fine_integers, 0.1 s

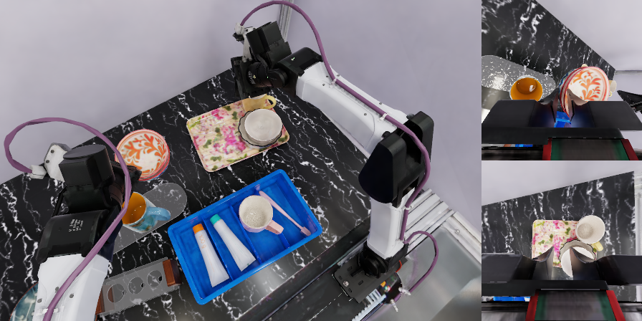R 548 -271 182, 71 6 -71, -9 -98 -18, 34. L 480 89 213, 75 -9 -65, 32 -81 48, 20. Camera 153 2 757, 35 -24 -91, -56 -83 0
54811,-27071,18228,-27764,2339,-11420,3401,47996,8898,21313,24829,7372,10971,1955

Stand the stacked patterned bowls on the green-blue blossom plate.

56229,-30944,15498,-28305,783,-11439,3390,45964,13320,21335,25417,9093,10898,0
